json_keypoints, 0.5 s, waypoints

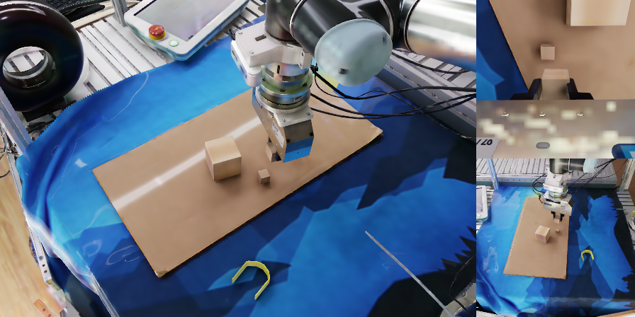R 467 15 87, 0 1 -100, 94 -35 0, 30. Camera 131 391 712, 46 -39 -80, -64 -77 1
{"arm": {"points": [466.3, 14.4, 206.7, 443.4, 23.7, 86.7, 489.9, 6.6, 86.7]}}

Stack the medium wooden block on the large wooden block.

{"arm": {"points": [540.1, 87.0, 234.7, 530.9, 91.1, 114.7, 549.7, 84.1, 114.7]}}
